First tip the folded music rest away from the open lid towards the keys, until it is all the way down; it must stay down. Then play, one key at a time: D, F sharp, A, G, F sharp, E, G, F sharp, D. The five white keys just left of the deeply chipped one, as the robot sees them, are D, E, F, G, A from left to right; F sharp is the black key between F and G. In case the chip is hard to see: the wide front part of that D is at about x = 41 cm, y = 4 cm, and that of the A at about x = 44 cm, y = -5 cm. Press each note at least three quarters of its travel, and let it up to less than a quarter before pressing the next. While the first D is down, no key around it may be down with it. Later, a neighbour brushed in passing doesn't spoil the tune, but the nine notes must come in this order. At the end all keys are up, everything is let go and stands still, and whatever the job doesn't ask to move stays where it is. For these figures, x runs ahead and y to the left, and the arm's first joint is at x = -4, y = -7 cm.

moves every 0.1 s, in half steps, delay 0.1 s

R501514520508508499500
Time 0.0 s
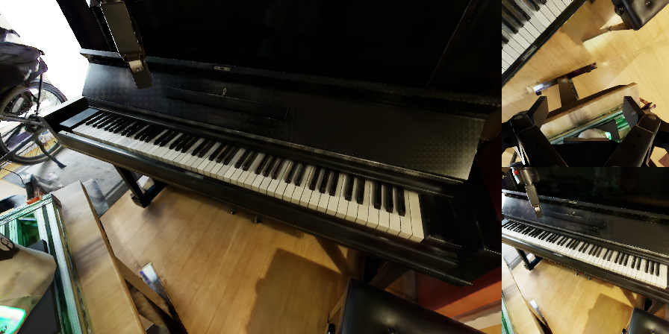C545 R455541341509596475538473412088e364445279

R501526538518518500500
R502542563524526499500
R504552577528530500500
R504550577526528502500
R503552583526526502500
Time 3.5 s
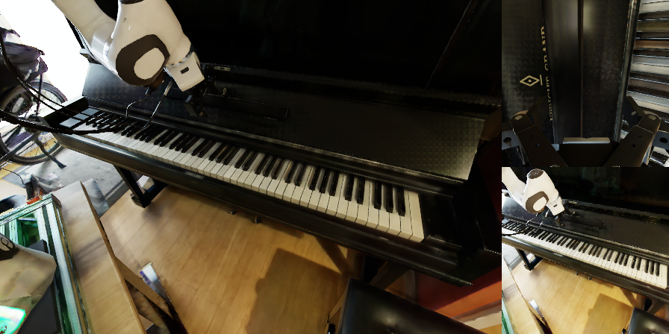C545 R464591415518589542465545418088e413457321

R509510511
R507510509
R507510507
R504508503
R502508498
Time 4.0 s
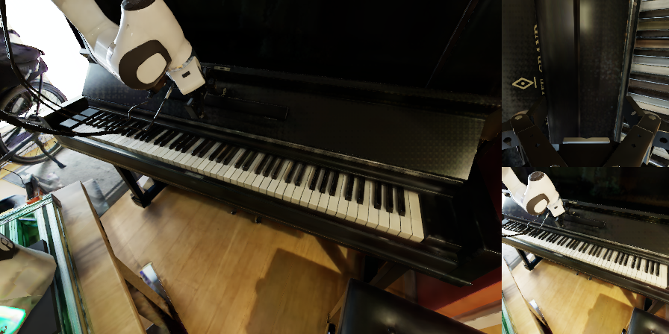C545 R464593415518589542465546418088e414458322

R497506490
R494504481
R490502470
R485502460
R481500449
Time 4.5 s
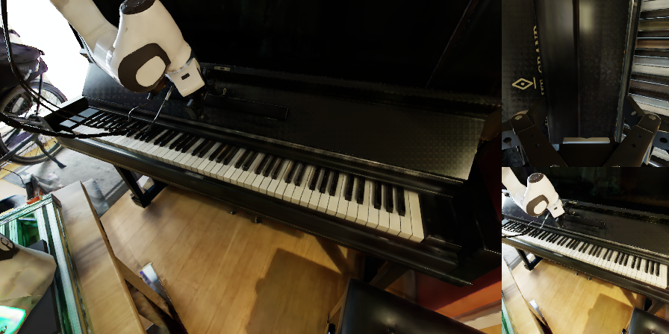C545 R464593415519588544464548420089e415458321

R476498440
R472500438494490501500
R470502437490480501500
R466502439488466498500
R466498441486456496500
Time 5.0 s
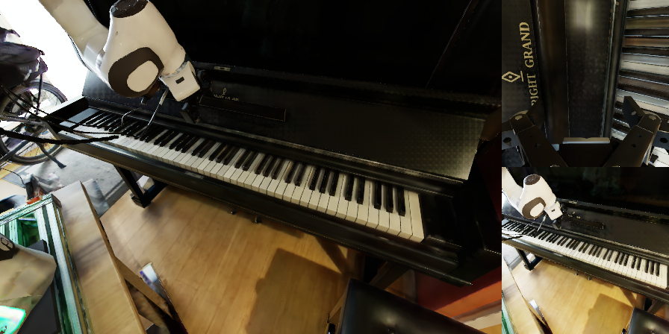C545 R460594409516588544469547417089e417457316

R463494443485448494500
R462494438485446494500
R458498438485444492500
R456504438483444492500
R456514440483444492500
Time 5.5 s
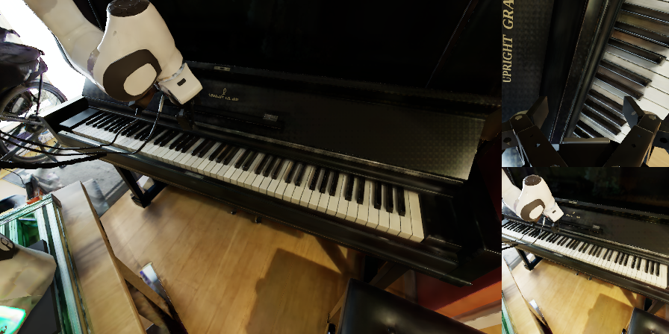C545 R453594401504591542499542409089e421455306

R455520443483444492500
R459526448485444492500
R460532452485442492500
R463538459487442494500
R464544465486442496500
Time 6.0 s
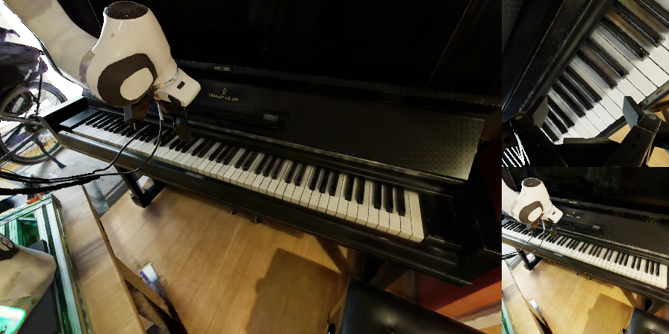C545 R445599392496594534532533411089e423455302

R468548469486444496500
R473554472486444496500
R476558481486444496500
R480556487488446496500
R489542494490458497500
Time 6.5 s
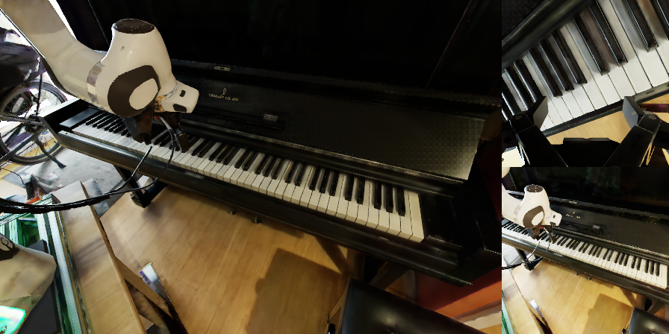C545 R438608387488596524561526425089e427458303

R494536497490460497500
R500532498490462497500
R502530498491464495500
R506524499492474497500
R506522499492472497500
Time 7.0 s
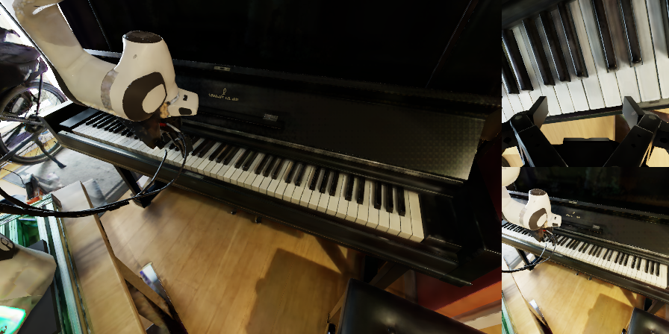C545 R435614386485597517575523438089e431462307

R506520497492470497500
R506522497491466495500
R508518499493472495500
R508518499493470495500
R508518499491468495500
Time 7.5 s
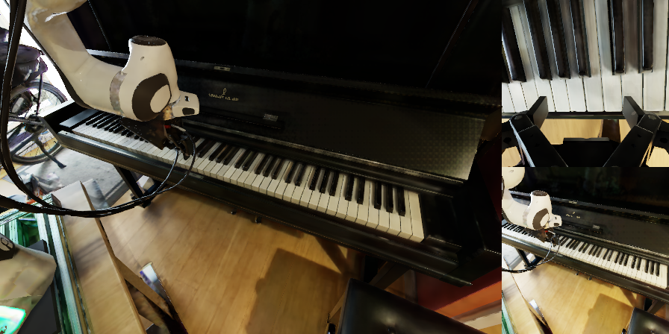C545 R434617386484598512585520451089e433464309

R510514499492476497500
R512510500494484497500
R512506500496490497500
R512504498496492497500
R512504498496494497500
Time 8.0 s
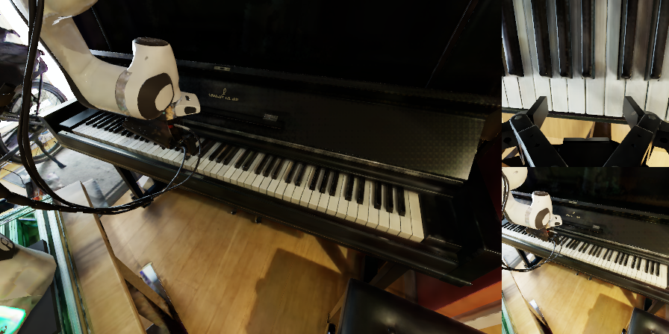C545 R433618386483598509589519458089e434465310

R512502498496494497500
R510502499496496497500
R506502499
hold
hold
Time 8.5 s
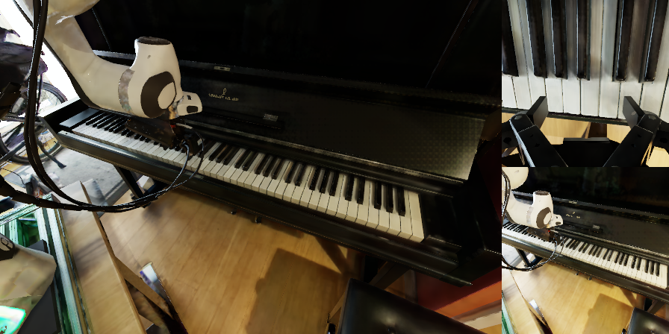C545 R435619386484599507590517459089e434465310

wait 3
R500506500
R498512500
R498516500
R495520503
R497520506
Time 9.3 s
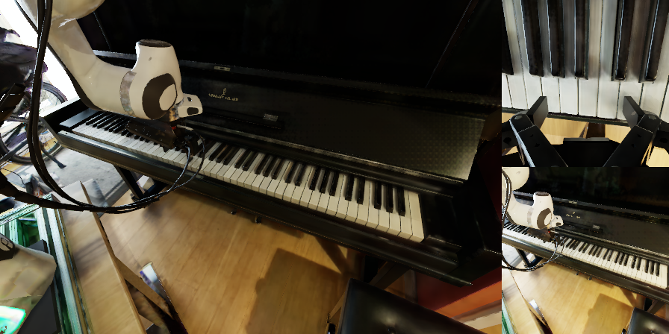C545 R435621385484599505590516460089e434466312

R497516508
R497510510
R497506510504504501500
R497502510506504501500
R497502510506504501500
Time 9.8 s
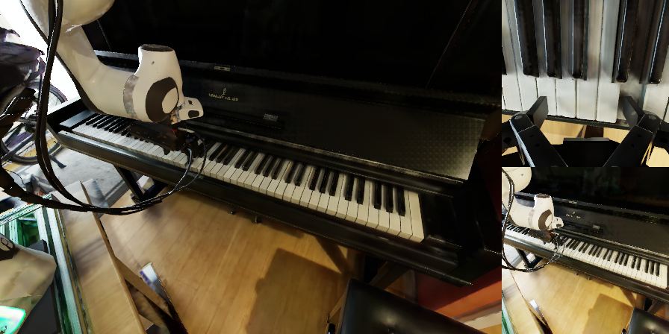C545 R435623384484599504591516461089e435467313

R497502510506504501500
R497502510506506501500
R497502508504506501500
R500500500500500500500
hold
hold
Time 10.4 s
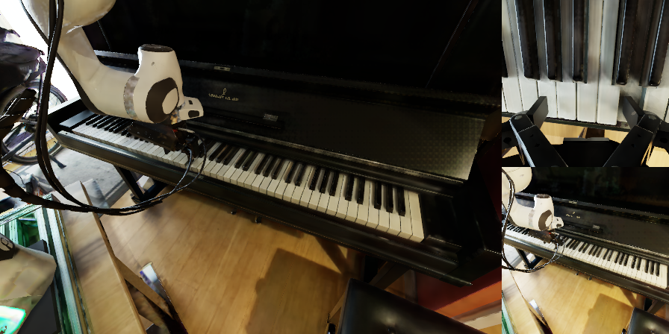C545 R435623385485599506591516461089e435467313

hold
R500486498502502500500
R503474496502504502500
R503450494
R503430492
R531436482
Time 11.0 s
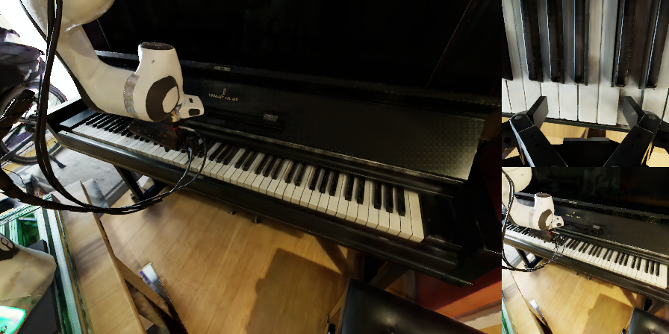C545 R436619387483598509590519460089e435467310

R559448470
R580460464494498497500
R567470471
R560484502
R551494529
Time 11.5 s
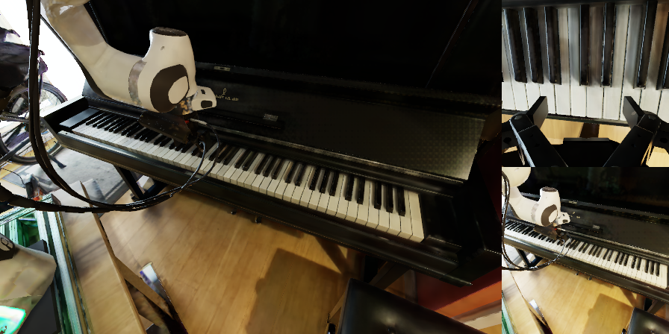C545 R449614384486599509590517459089e436465305

R536498535
R520514529497498506500
R507528519497498506500
R501528508497498506500
R499524504497496504500
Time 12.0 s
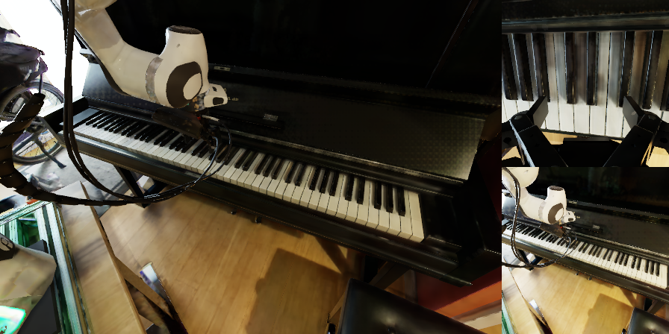C545 R453617389485598508589517458089e439468306

R502516502
R504510501
R504508501
R504510503
R504510503
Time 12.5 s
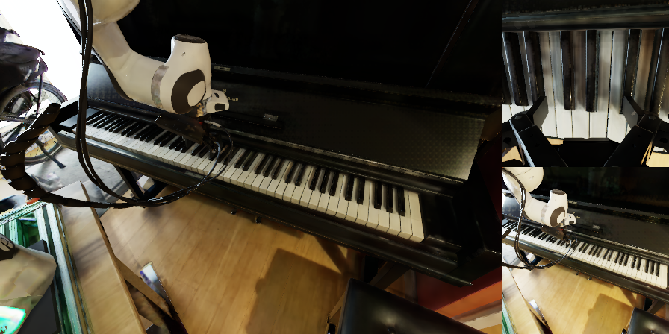C545 R453620389484598507589518458089e441471308

R500500500500500500500
R500500500
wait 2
R498468498500498500500
R497434495
R499438464
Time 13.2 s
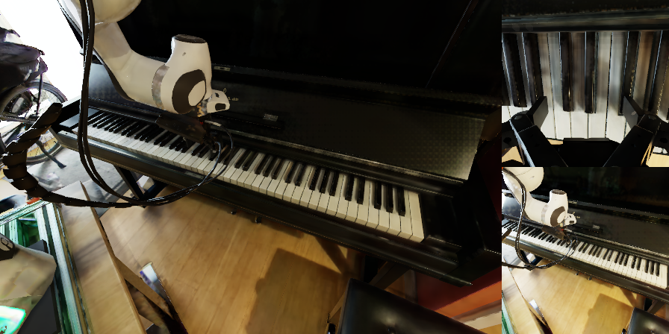C545 R453618390484598508589518459089e440470307

R500450427
R497470405494496499500
R505496406494496499500
R515514421
R513524451
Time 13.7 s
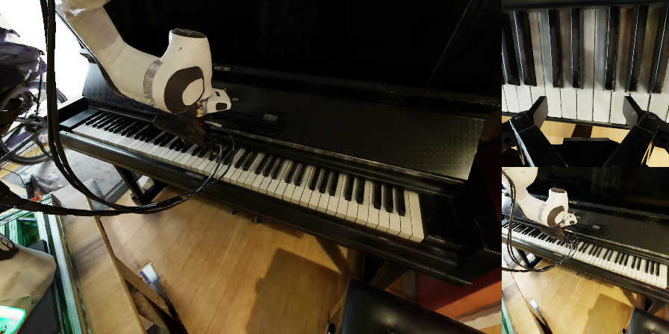C545 R456616379484598507589518459089e439467302

R509530475
R501524492
R496518501
R497512504
R501510504
